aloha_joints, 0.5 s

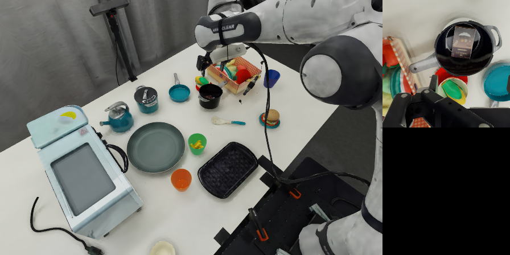R joints -16 37 0 -83 0 124 4, 701 -208 191, 4 -2 -100, 34 94 -1, 88. Camera 230 342 798, 42 -38 -82, -67 -74 0
[-0.283, 0.640, -0.005, -1.453, -0.002, 2.170, 0.062, 1.00]

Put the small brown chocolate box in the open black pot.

[-0.281, 0.631, -0.008, -1.460, -0.001, 2.165, 0.070, 1.00]
